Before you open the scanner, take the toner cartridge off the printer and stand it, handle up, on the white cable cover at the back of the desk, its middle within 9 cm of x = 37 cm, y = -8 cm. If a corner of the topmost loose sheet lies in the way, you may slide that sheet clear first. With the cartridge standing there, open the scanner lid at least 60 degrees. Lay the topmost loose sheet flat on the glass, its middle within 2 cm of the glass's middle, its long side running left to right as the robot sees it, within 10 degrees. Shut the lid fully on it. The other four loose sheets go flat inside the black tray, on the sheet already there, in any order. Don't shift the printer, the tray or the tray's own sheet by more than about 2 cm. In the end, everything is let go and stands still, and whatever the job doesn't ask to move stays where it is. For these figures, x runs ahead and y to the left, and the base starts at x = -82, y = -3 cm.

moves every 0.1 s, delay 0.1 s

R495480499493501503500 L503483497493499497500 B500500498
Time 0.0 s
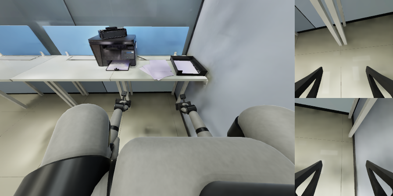C546 R585659383512568573598480502089e576601268 L443652386487564576598521499089e455600269

R490459498486502505500 L507468494485498495500
R486439505486502506500 L509450501485499494500
R486435508487501506500 L508447503486499495500
R486443502486502506500 L509454498484499494500
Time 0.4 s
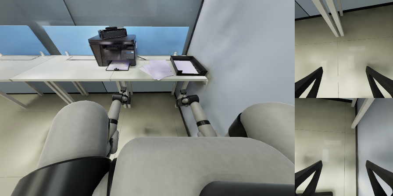C546 R582645380510582556599486503089e577598274 L445640383490579560599514499089e454597274

R485445501486502506500 L511457497484498494500
R484444502485502507500 L511454499484498494500
R488446509489496509500 L511454499484499493500
R499463504492499504500e514447519 L502468499491499497500
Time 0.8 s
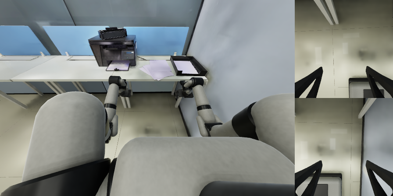C546 R573627380499592538600499504089e576588287 L450625381498592539600503498089e452586287

R513475500496505496500 L494481501497499502500
R500490495496505496500 L499495498
R491480496494498502500 L504481494493500499500
R495476498495499501500 L501478496494500499500
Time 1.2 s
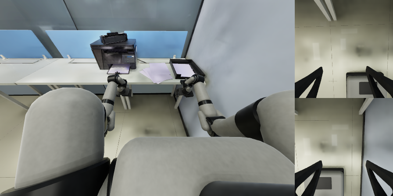C547 R573634382499595532600500503089e577588294 L449633381498595533600501501089e450586291

R503476500497502498500 L502482503
R499469502495499501500 L505472500494501499500e507462511
R495475499495499501500 L501479495493500500500e508465509
R503478499498502497500 L503482503
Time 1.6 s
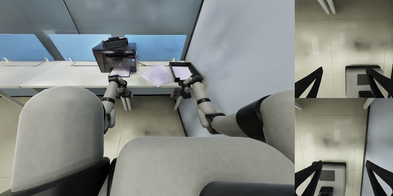C546 R574635376497597525600503502089e579584291 L452635376500597524600500500089e452582290

R500468502498499499500 L506469502498501500500
R494473497497500499500 L504476497496501500500
R499462503496497499500 L505460501497502500500
R499468501497499498500 L503470500497501501500
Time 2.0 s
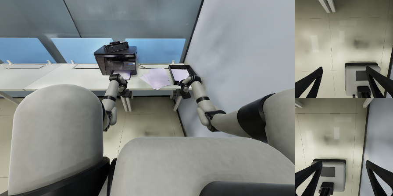C546 R569634379497598522600503502089e574580295 L449634379501598522600499499089e450578295

R499477499499502497500 L500482501
R500469500497500499500 L500472499497501502500
R494476495496500500500 L501476496496502500500
R499459503496498499500 L502460501496502500500
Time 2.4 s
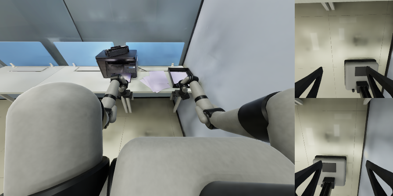C546 R569639377497598517600502502089e574580296 L452637377501598518600499498089e451578296

R500466501498500498500 L501470501497501501500e504462506
R499477500 L501481502
R500470500497499498500 L505472499497501500500
R497478495496500498500 L504478497496501500500
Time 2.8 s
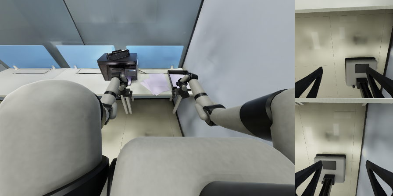C545 R570635380498599515600502504089e576574301 L453634379500599515600500499089e454572299

R497459503496498499500 L505461502497502500500
R498465501499500498500 L504469502
R497456503497499499500 L504459502497502501500
R498470498498500499500 L503472499497502501500
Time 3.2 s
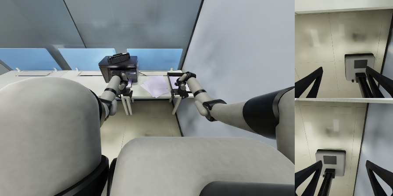C546 R562634379498600509600501503089e567569303 L447632381501599510600499496089e447566303

R497462499496499499500 L504462499495502501500
R496469499498500498500 L503471500497501500500
R498478498502492499500 L498470499502509500500
R496486496506484501500 L496474493505516499500
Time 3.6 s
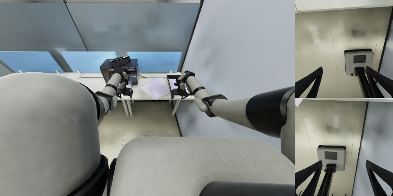C546 R566634378498600506600501507089e574567304 L454632378502600507600499494089e453563302

R503495490504482501500 L488478485504518499500
R511498490503484500500 L481481483503517500500
R508492496506483501500 L484478487505518499500
R503485501508482502500 L486471491507518499500e462453479
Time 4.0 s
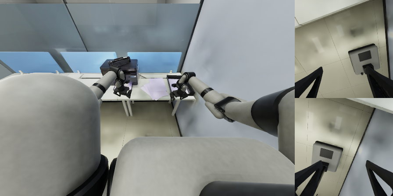C546 R563635373492599510595504532089e586565299 L452625373507599512595497468089e437558294

R503485499507481501500 L486471490507518499500e467450478
R505488496506482500500e525467491 L483471489506517499500
R502487495507482501500e523469489 L481470487505516500500
R499484495507482502500 L482470483504515500500
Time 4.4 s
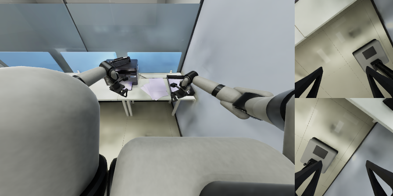C546 R562631371486598516582503557089e596555295 L449614369515597518583497444089e425542285

R496485491504484501494 L482472480502509501490
R495487489502486499494 L480472478500503502490
R493487489502487499500 L482473477499501502495
R495489495502492500500 L490483484
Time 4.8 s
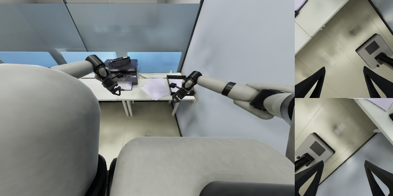C546 R560627367480597516568502573083e602548292 L442602361516597519576500435079e418530275

R494488491501492500490 L490484484499501501493
R489487484501489499490 L489482478498501501493
R484484480501486499495 L485476474499501501500
R491487490501491500500 L487482485
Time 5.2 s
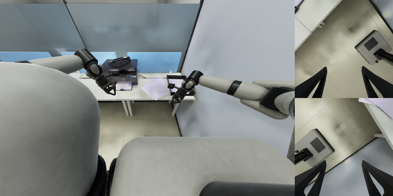C546 R556623361478597514557501582073e604543290 L438594354516597518575500434072e416523268

R492486489501492499491 L488484483499501501492
R488485483501489499491 L490481478498502500492
R482483478500486500495 L485475475498502501500
R490487488501491499500 L486482485
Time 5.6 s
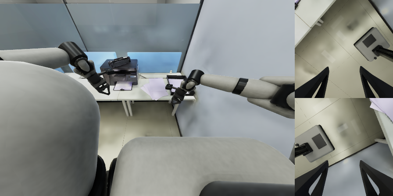C546 R550619354477597511545501589063e606538288 L434586346516597516573499432063e415515260

R492487488501492499491 L488484484500501502493
R488486482500489499491 L488482478498501501493
R483483478500486499495 L484475475498501501500
R489486488501491499500 L486481486
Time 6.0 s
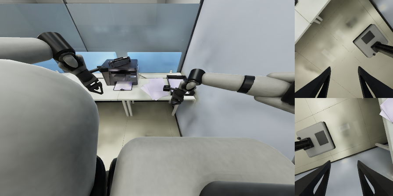C546 R545614347476597507532501595054e607534286 L430579339516598514572499431056e416509251

R490487488501491500491 L489483485500501502492
R487487482500489500491 L489481479499502501492
R483484476500487499495 L484475475
R489486487501491499500 L486482484
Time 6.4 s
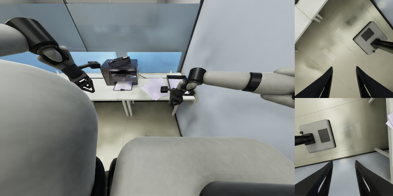C546 R540610341476597504519501598045e607529285 L425570332515598514571499430048e418503243

R489487487501491500490 L489485484499501502492
R487487483501489499490 L490482480498503501492
R485485479500488499495 L486479478
R488487487501491500500 L486482484
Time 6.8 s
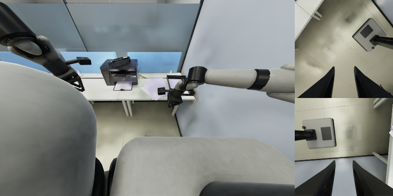C546 R535605334476597500505501600035e607525284 L421563325514598512570499429040e420499235

R490489489501492500491 L495492492
R492491487500492499491 L499499497
R492491488500493500495
R493492492501494500500
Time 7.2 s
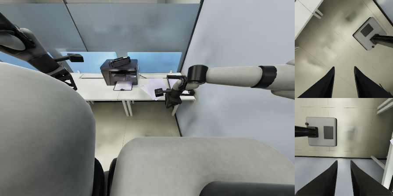C546 R531601329476597498495501600025e606522283 L418559322513598513571500429040e422497230

R495494492500495499500
R496495493500496499500
R495494494501496500500
R495495493500496500500
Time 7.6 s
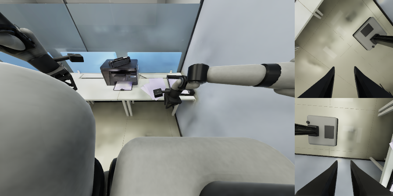C546 R529600327477597497490500599025e606521283 L418559322513598513570500429040e422497230

R495495493500495500500
R497496495500496500500e496489499
R497497496e496490499
R499497501
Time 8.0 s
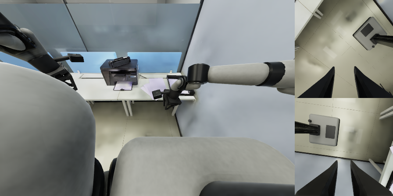C546 R528599324477597495485501599025e606519282 L418559322513598513570500429040e422497230

R500498504
R500498503
R499498502
R499499502
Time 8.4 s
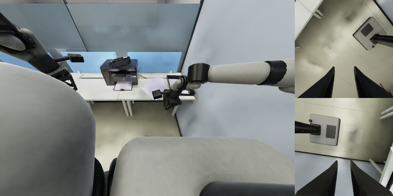C546 R528598324477597495484501599025e605518282 L418560322513598513570500429040e422497230

hold
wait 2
B505500500
B510501499
B514502499
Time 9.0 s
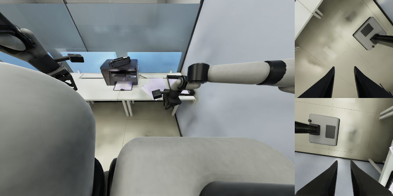C546 R528598324477597496484501599025e605518283 L418560322513598513570500429040e422497231

B518502498
B519503498
B519503498
B519503498
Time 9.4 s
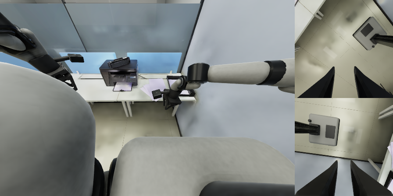C546 R527599325477597496484501599025e605518283 L417560322513598513570500429040e421498231

B519504499
B519504499
B519504498
B519504498
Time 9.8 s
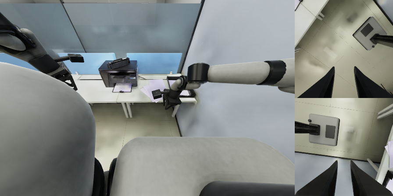C546 R525593325477597496485501599025e602513283 L415554323513598513570500428040e418492232

B519503498
B519503498
B519503498
B519504498
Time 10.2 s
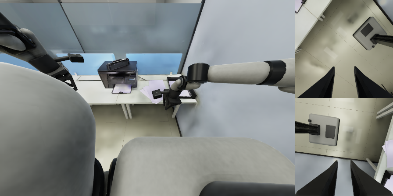C546 R530597326477597496486501599025e607516283 L420558325513598512569500428040e423495233

B519504499
B519504499
B519503498
B519503498
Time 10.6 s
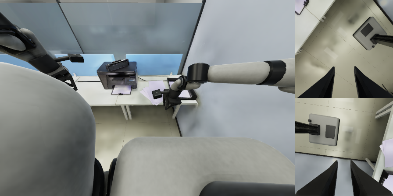C546 R526598325477597496485501599025e603518282 L417559324513598512569500428040e420497232

B519503498
B519504498
B519504498
B520504499
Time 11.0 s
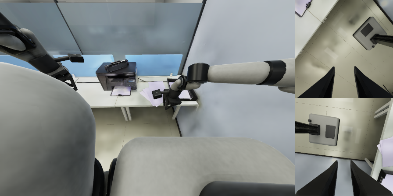C546 R526601325477597496484501599025e603520284 L416562323513598513570500429040e420500231

B520504499
B520503498
B519503498
B519503498
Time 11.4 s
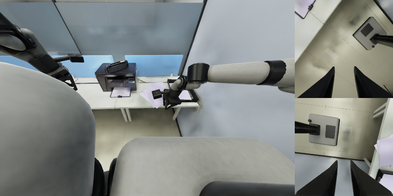C546 R526599324477597496486501599025e603518281 L417560324513598512569500428040e419498232

B519504498
B519504498
B519504498
B519504499
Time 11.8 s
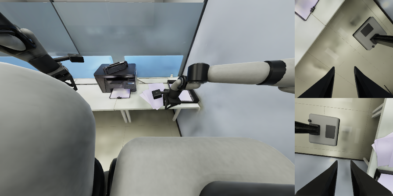C546 R526601322477597496485501599025e603520280 L416562321513598513570500428040e420500229

B519504499
B519503498
B519503498
B519503498
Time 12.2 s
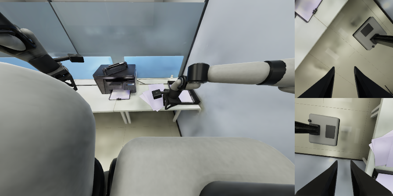C547 R529602323477597496487501599025e605521279 L419563323513598512569500427040e421500231

B519504498
B519504498
B519504498
B519504499
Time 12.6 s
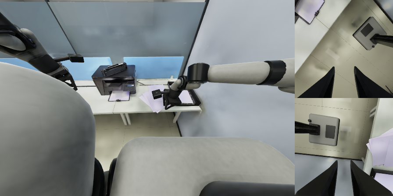C547 R528601325477597495482501598025e606521284 L418562320513598513572500430040e424500229

B519503499
B519503498
B519503498
B519504498
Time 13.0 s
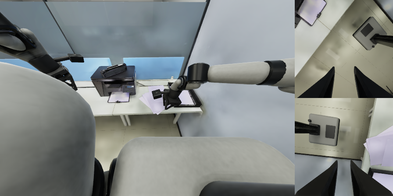C546 R527601327477597496485501599025e605521285 L418563325513598513570500428040e421500234

B519504498
B519504498
B519504499
B519503499
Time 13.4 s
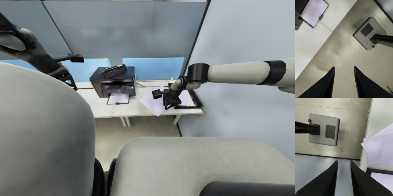C546 R525598326477597496484501599025e603517284 L415559323513598513570500429040e419497232

B519503498
B519503498
B519504498
B519504498
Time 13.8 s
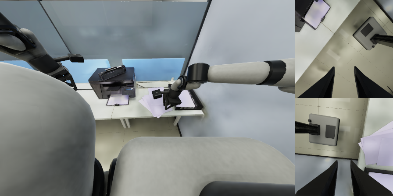C546 R525601326477597496485501599025e602520283 L415562324513598513570500428040e418500232

B519504498
B519504498
B519504498
B519503499
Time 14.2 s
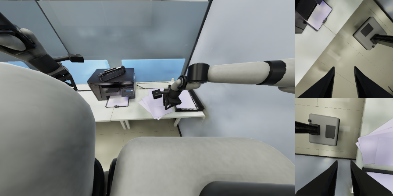C546 R527600326477597496485501599025e604520284 L417561325513598512569500428040e420499233

B520503498
B520503498
B519504498
B519504498
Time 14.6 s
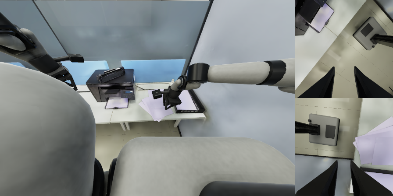C546 R530603326477597496485501599025e607522284 L420564324513598513570500428040e424502233

B519504499
B519504499
B519503498
B519503498
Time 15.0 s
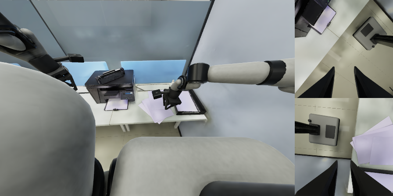C545 R524601324477597496486501599025e601520282 L414562323513598512569500428040e417500232

B519503498
B519504498
B519504498
B519504498
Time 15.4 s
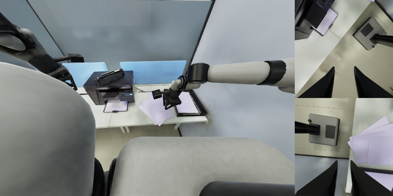C546 R528598326477597496485501599025e605517284 L418559325513598512570500428040e421497233

B519504499
B519504499
B519504498
B519503498
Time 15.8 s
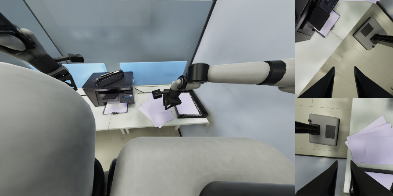C546 R527602327477597496486501599025e604521284 L417563326513598512569500428040e420501234

B519503498
B519503498
B519504498
B519504498
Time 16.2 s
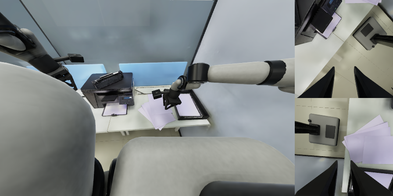C546 R524599323477597496485501599025e601518280 L415560322513598512570500428040e418498230

B519504499
B519504498
B519503498
B519503498
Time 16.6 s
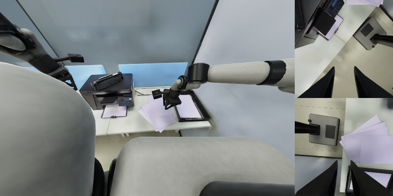C545 R528597325477597496486501599025e605517282 L418558324513598512569500428040e421496232

B519503498
B519504498
B519504499
B519504499
